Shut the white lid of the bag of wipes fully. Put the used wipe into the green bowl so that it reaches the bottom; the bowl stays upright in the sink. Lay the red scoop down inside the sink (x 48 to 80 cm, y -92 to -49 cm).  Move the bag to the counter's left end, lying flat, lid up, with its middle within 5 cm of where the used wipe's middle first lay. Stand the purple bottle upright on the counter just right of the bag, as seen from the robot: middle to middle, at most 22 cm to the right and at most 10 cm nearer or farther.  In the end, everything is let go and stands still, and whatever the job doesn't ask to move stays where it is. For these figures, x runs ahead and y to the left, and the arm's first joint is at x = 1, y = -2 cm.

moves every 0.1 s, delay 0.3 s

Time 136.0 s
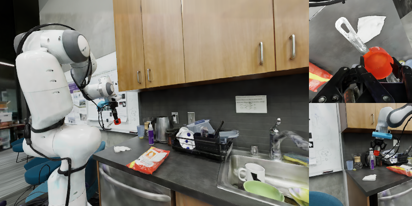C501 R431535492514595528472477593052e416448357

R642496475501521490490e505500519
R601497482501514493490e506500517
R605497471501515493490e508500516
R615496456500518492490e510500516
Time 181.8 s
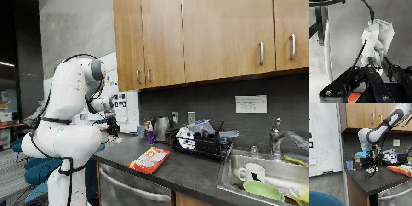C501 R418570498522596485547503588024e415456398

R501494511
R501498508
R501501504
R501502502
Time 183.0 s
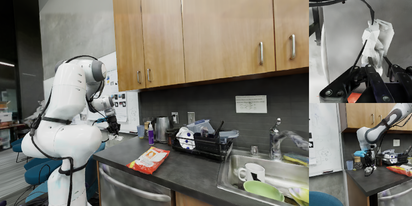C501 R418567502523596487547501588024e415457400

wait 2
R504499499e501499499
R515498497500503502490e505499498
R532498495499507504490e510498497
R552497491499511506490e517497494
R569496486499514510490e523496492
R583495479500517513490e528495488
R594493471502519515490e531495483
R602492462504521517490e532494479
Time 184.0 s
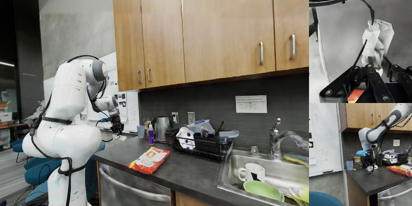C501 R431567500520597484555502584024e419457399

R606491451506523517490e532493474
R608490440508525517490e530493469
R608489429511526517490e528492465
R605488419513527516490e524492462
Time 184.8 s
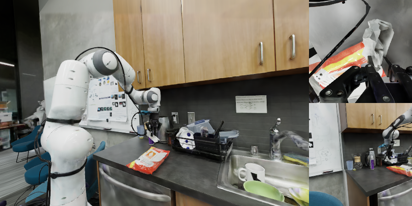C501 R503562468485599495587515547024e438455386

R568481392520527503490e499493461
R557481392520526500490e494493464
R547481395518524498490e491493468
R536482401517523496490e488494472
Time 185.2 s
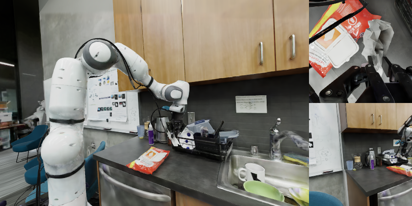C501 R530557438480597515596516525024e442453376

R527483410515520495490e487494476
R519485421513518494490e486495481
R513487434511515494490e487496485
R507489449509512495490e488496489
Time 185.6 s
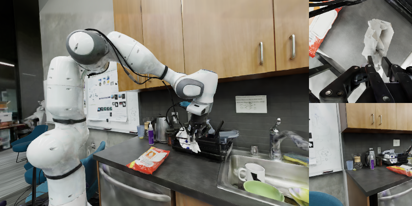C501 R549551400489592537599512499024e442452365

R502493468506508496490e490497493
R499496485504505497490e491497497
R497498496503503498490
R496499501503502499490
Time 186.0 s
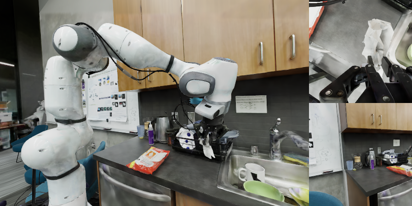C501 R554548382498590544599508488024e441451361

R497500501503502499490
R497500500503502499490
R497500500503502499490
R497500499
R498500498
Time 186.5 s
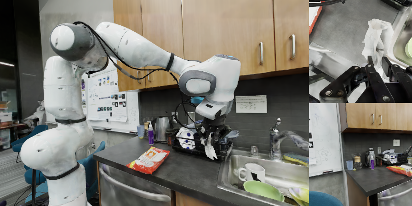C501 R554547380500589545599508486024e440451360

hold
hold
R502500500
R502501501
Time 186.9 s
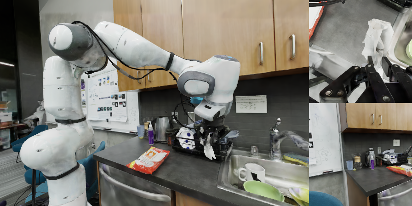C501 R553547380500588548598508484024e439451360

R502501501
hold
hold
hold
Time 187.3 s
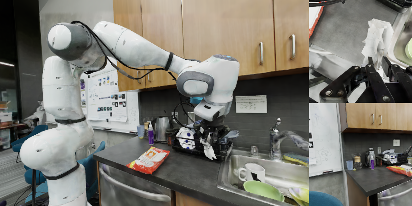C501 R553547380501588547599507484024e438451360

hold
R513509501
R526517503
R532521504
R541526504
R546528505
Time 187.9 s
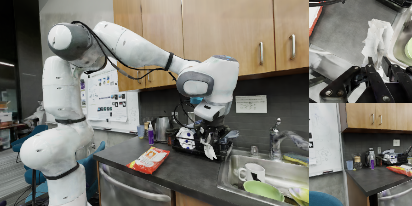C501 R554548380502588547598506484024e440451360

R551529505
R543523505
R544523505
R546524506
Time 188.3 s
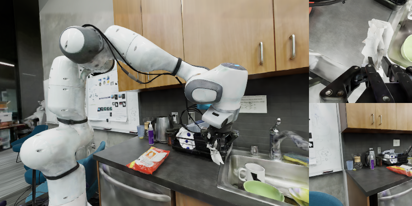C501 R562555381502588547598506483024e448454360

R550526507
R543522506
R544524507
R546525507
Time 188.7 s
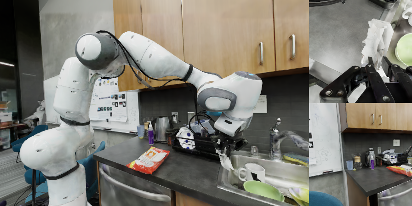C501 R572561382502588547598507484024e459460359

R549527508
R542524508
R543526508
R544527508
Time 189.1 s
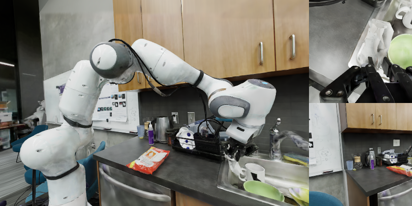C501 R582568383502588548599506484024e469467359

R547528509
R539524509
R538527509498499503490
R538530508498499503490
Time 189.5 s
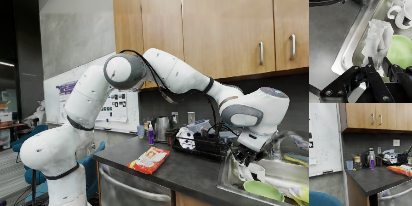C501 R595575384504587549599505484024e479478359

R541534508497499503490
R531528506497499503490
R526535506496499503490
R522540506496499503490
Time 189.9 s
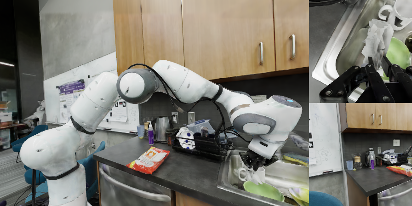C501 R603581385504587550599504484024e486487359

R518538506496499503490
R512543506496499503490
R507545505496499503490
R505538505496499503490
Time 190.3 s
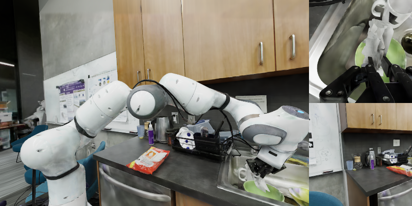C501 R611591385504587550599504484024e492501358

R504535505496499502490
R505530505496499501490
R505528505496499501490
R504522505496498500490
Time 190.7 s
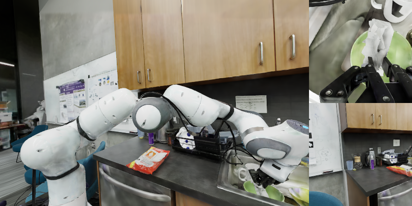C501 R612601385503586550598507483024e495509358

R504520505496498500490
R504518505496498500490
R504517505496498500490
R503517505496498500490
